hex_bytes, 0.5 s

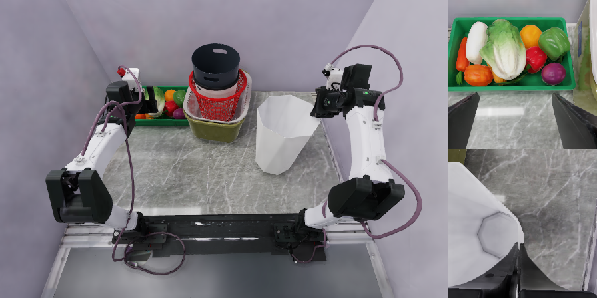R 341 569 502, -13 72 68, 99 7 11, 2. L -310 609 583, -2 37 93, 100 0 2, 89. Camera 864, 2 86 51, 100 -2 0

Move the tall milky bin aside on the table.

8D4A8B8F270B80E8DBFFF800800800800800800017
